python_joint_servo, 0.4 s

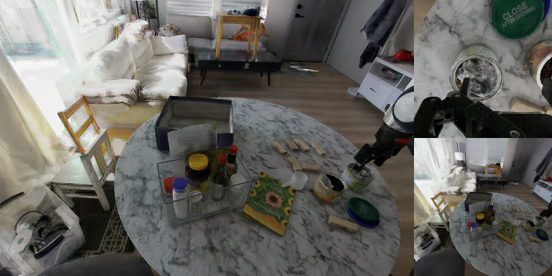R joints -12 4 -22 -143 5 149 -19, 390 -272 115, 1 0 -100, 36 93 0, 87. Camera 374 431 566, 59 -51 -62, -62 -78 5
arm.servo_j([-0.213, 0.073, -0.390, -2.500, 0.092, 2.608, -0.324])
arm.gripper.move(0.087)

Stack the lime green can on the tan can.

arm.servo_j([-0.248, 0.107, -0.405, -2.488, 0.116, 2.607, -0.405])
arm.gripper.move(0.088)
